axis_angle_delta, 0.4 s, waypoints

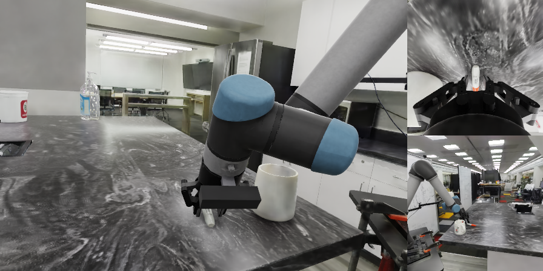R 559 58 26, 21 -47 -86, 91 41 0, 40. Camera 464 529 283, 24 -95 -20, -96 -27 8

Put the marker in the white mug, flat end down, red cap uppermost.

position: 1.3 -3.0 2.7; rotation: 0.91 0.41 -0.01 22.7; gripper: 4.0
